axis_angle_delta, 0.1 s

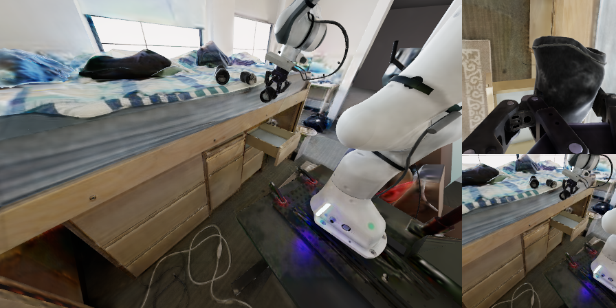R 520 -140 -84, 26 10 -96, 93 25 28, 50. Camera -48 488 111, 66 -46 -59, -54 -84 4

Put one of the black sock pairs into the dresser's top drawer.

position: 0.9 -2.7 -3.7; rotation: -0.07 -0.93 0.36 2.6; gripper: 1.1
